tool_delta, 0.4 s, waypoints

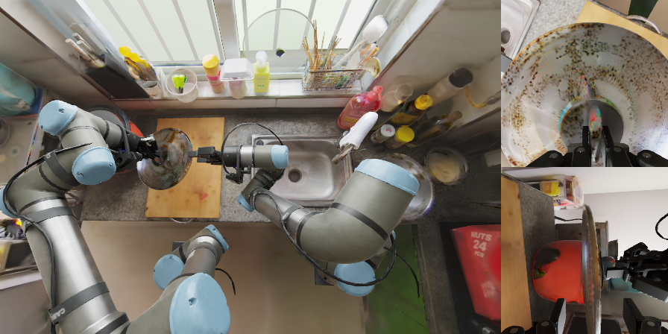R -225 720 219, -99 16 4, -16 -99 1, 60. L -365 704 223, 23 97 0, -86 20 -48, 13. Camera 998, -4 97 24, 100 4 0

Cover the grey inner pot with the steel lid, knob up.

R500502470500500500501 L500500500500500500487
